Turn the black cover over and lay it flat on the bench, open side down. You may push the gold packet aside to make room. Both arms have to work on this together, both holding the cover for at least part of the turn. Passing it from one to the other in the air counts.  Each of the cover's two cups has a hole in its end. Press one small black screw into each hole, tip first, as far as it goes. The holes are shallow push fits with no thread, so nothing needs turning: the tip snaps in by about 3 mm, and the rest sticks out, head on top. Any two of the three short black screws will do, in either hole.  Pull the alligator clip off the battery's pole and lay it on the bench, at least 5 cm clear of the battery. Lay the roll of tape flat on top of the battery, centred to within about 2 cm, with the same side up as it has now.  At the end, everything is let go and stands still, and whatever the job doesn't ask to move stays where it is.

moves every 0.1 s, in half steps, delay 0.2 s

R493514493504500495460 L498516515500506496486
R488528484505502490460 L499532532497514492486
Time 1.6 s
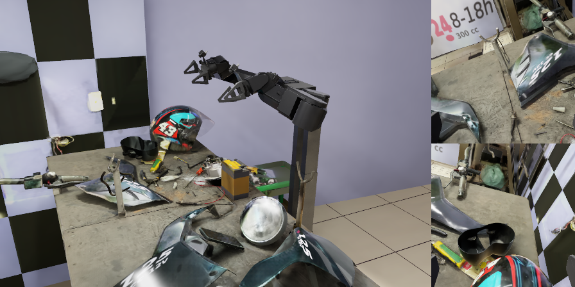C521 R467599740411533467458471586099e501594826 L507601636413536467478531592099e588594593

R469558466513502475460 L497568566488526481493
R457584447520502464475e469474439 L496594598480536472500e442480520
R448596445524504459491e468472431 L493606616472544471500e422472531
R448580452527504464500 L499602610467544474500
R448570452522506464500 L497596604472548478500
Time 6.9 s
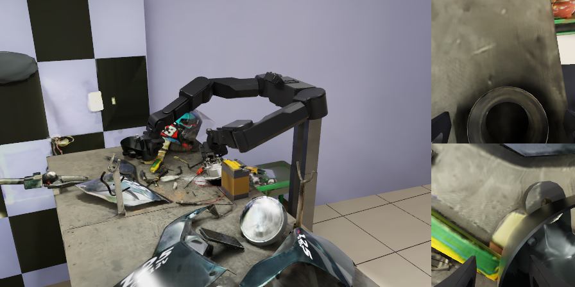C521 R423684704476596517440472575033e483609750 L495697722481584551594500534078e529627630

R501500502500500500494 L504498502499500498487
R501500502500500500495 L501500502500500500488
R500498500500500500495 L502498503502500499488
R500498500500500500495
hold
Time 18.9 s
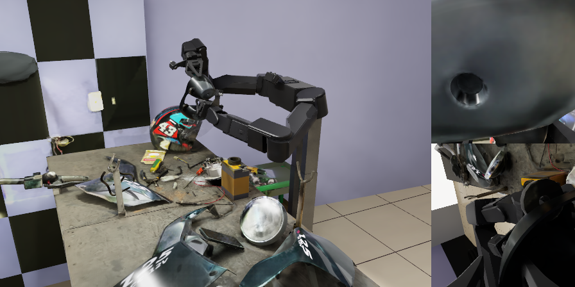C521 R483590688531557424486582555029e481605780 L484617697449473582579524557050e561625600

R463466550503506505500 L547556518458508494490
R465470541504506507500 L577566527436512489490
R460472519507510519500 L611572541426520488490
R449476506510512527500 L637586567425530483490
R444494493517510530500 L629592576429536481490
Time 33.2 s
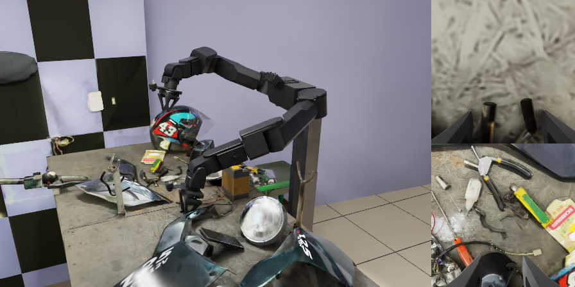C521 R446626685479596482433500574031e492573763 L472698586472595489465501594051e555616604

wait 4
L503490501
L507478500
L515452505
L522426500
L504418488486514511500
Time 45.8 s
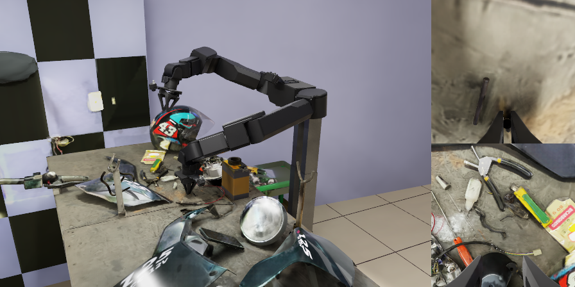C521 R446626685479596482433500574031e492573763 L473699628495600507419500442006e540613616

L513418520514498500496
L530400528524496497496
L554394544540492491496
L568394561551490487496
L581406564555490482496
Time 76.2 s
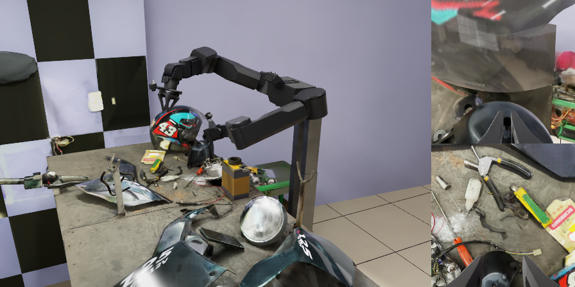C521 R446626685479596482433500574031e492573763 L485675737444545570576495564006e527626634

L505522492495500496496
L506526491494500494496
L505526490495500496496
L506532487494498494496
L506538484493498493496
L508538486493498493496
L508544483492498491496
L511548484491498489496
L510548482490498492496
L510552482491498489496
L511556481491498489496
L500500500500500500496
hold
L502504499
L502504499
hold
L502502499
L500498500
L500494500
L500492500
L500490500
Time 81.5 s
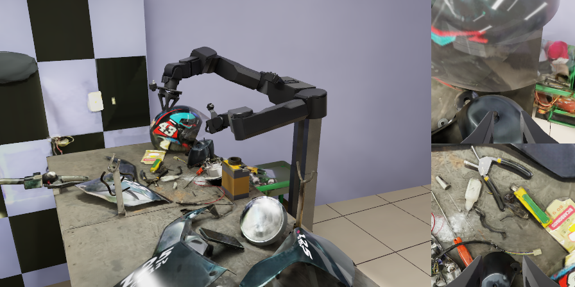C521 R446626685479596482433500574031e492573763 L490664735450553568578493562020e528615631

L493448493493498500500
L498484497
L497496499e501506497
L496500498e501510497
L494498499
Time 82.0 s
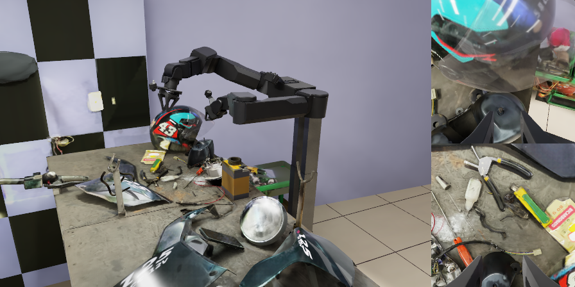C521 R446626685479596482433500574031e492573763 L490649732454564561577494564020e531600630

L496502498
L496502498
L497502499
hold
hold
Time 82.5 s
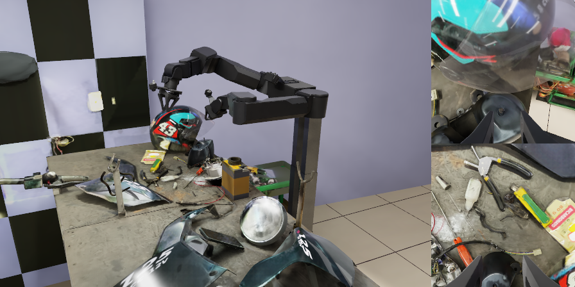C521 R446626685479596482433500574031e492573763 L490648732453564561577495564020e531600630

hold
hold
hold
hold
hold
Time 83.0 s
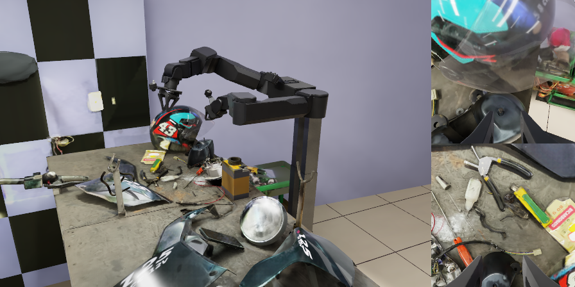C521 R446626685479596482433500574031e492573763 L490649732453564561577495564020e530601630

hold
hold
hold
hold
hold
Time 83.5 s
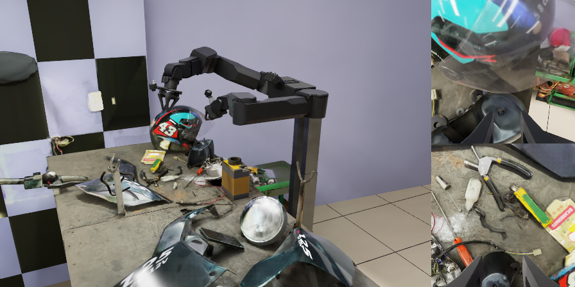C521 R446626685479596482433500574031e492573763 L490649732453564561577495564020e530601630

hold
hold
hold
hold
hold
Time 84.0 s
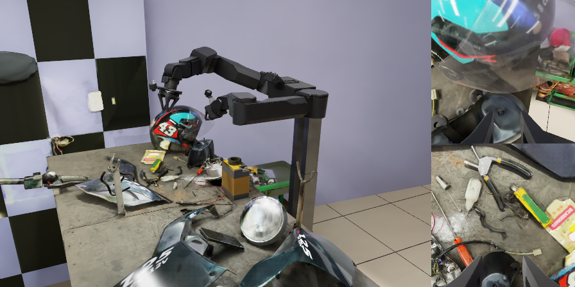C521 R446626685479596482433500574031e492573763 L490649732453564561577495564020e530601630

done
